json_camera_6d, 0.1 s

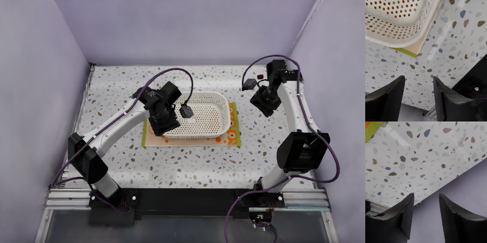R 363 -45 914, 4 29 96, 63 -75 20, 39. L -96 29 875, 13 32 94, 39 85 -35, 44. Camera 980, -1 -47 -88
{"right": {"position": [0.363, -0.045, 0.914], "rotation": [-0.772, -0.599, 0.211, 0.634, -0.746, 0.202], "gripper": 0.039}, "left": {"position": [-0.096, 0.029, 0.875], "rotation": [0.912, -0.411, 0.015, 0.390, 0.853, -0.346], "gripper": 0.044}}

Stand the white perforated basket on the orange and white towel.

{"right": {"position": [0.363, -0.045, 0.914], "rotation": [-0.772, -0.600, 0.211, 0.635, -0.746, 0.202], "gripper": 0.040}, "left": {"position": [-0.095, 0.029, 0.879], "rotation": [0.913, -0.408, 0.020, 0.389, 0.853, -0.348], "gripper": 0.045}}
